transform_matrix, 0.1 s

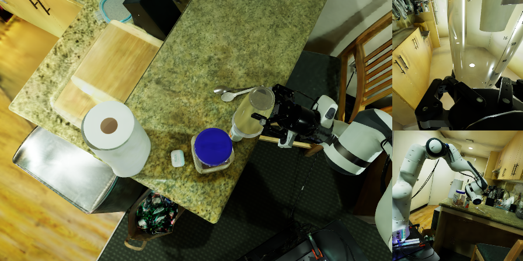R 676 -71 286, 68 66 32, -71 70 8, 76. Camera 520 203 997, 22 -13 -97, -49 -87 0
matrix: 0.176 -0.709 0.683 0.676 0.279 0.701 0.656 -0.071 -0.944 0.076 0.321 0.286; gripper: 0.076

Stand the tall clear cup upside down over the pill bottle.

matrix: 0.212 -0.740 0.638 0.674 0.243 0.673 0.699 -0.056 -0.947 0.007 0.322 0.280; gripper: 0.037
